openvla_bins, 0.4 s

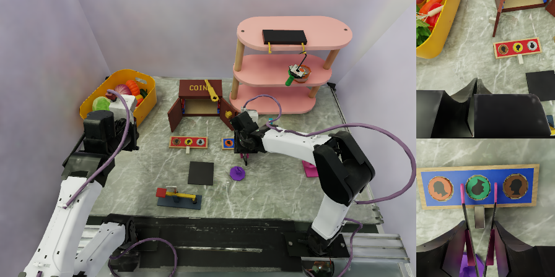R 140 37 938, 0 -3 100, 100 0 0, 36. L -227 -15 742, 15 -43 89, 98 14 -10, 0. Camera 846, 1 -55 -83

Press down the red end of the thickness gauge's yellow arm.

133 123 110 127 129 128 104 128 128 128 128 128 128 0
